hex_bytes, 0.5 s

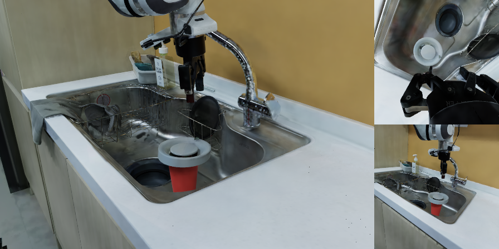R 22 275 828, 11 99 3, 30 -6 95, 83. Camera 663, 0 40 92, 100 0 0

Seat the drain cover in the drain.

81E6B3A438BE8416F2000
